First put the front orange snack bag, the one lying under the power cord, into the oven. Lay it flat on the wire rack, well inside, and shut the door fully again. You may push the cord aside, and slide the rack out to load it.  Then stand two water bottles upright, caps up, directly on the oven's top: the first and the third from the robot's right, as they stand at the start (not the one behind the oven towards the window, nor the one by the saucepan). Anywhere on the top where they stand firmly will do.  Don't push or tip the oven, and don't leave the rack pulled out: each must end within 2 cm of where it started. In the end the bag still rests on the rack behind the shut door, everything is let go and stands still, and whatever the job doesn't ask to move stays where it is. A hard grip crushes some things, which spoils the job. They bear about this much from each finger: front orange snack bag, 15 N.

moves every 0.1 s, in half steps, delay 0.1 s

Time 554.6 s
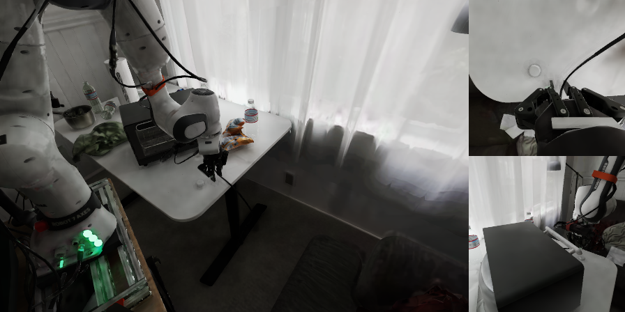C539 R471653412499600500566500575031e425491375

R509500472
R509500479
R508500486
R508498493
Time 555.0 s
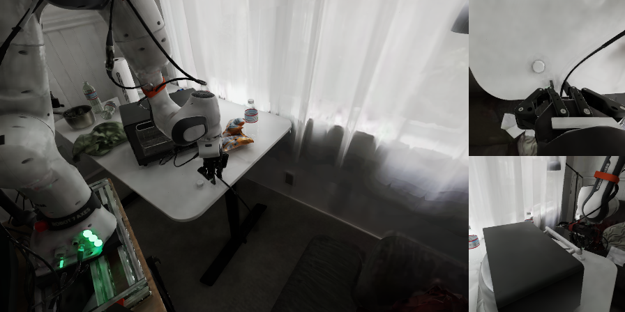C539 R471653408499600500566500575031e426491374

R508498496
R508498496
R508498496
R508498496
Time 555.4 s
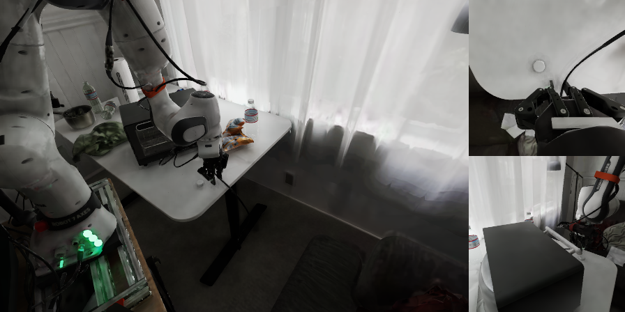C539 R471653408499600500566500575031e426491374

R507498498
R504500498
hold
hold
